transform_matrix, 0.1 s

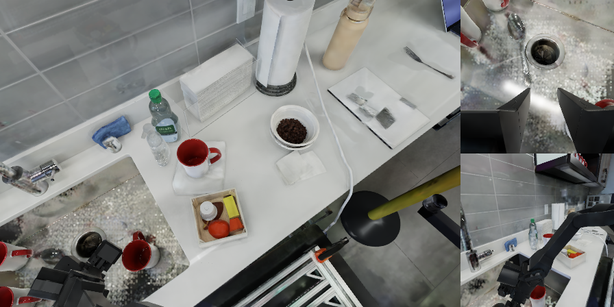R 370 328 -47, 45 20 -87, 45 -89 2, 35. Camera 149 0 750, 37 -23 -90, -52 -85 0
matrix: 0.774 0.449 0.446 0.370 0.403 -0.893 0.201 0.328 0.489 0.025 -0.872 -0.047; gripper: 0.035

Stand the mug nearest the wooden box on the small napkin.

matrix: 0.850 0.389 0.354 0.336 0.378 -0.920 0.104 0.281 0.366 0.045 -0.929 -0.024
